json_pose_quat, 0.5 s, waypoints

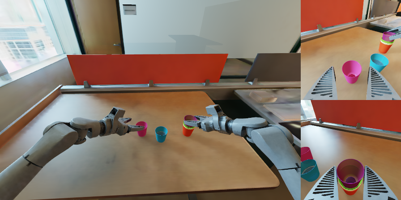R 610 -232 136, 73 43 -54, 51 -86 0, 80. L 579 110 133, 64 -54 -54, -64 -76 0, 99. Base. Camera 49 25 661, 83 0 -56, 0 -100 0
{"right": {"position": [0.610, -0.232, 0.136], "rotation": [0.127, -0.845, -0.231, -0.465], "gripper": 0.080}, "left": {"position": [0.579, 0.110, 0.133], "rotation": [0.163, 0.825, -0.302, 0.449], "gripper": 0.099}, "base": [0.000, 0.000, 0.000]}

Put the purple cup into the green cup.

{"right": {"position": [0.610, -0.232, 0.120], "rotation": [0.124, -0.847, -0.228, -0.463], "gripper": 0.100}, "left": {"gripper": 0.100}}
